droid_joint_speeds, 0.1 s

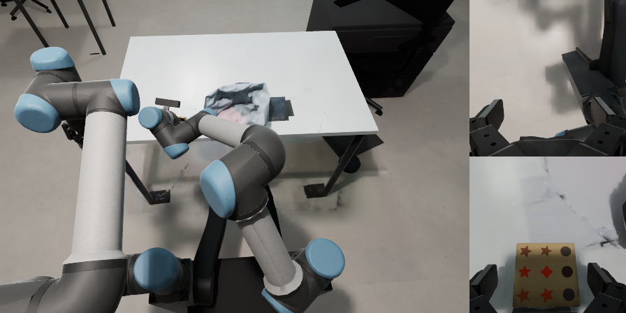R joints -143 -52 84 -147 -119 45, 611 230 58, 59 -16 -79, -25 -97 1, 85. L joints -178 -108 97 -70 -89 17, 306 403 304, -15 2 -99, -24 -97 2, 85. Camera -170 33 970, 54 -3 -84, -6 -100 0

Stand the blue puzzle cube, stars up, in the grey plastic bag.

[-0.18, 0.03, -0.47, 0.93, 0.57, -0.02, 0.00, 0.00, 0.00, 0.00, 0.00, 0.00, 0.00, 0.00]
